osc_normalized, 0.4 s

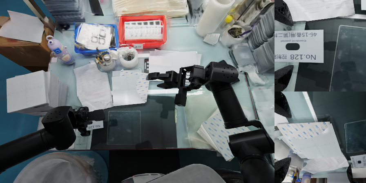R 490 -45 93, 18 70 -69, 17 67 73, 92. L 300 308 1, 1 0 -100, -99 -11 -1, 92. Camera 211 26 849, 29 1 -96, -4 -100 -2

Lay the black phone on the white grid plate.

[0.000, 0.000, 0.000, 0.000, 0.000, 0.000, -1.00, 0.003, 0.000, -0.039, 0.000, 0.000, 0.000, -0.99]
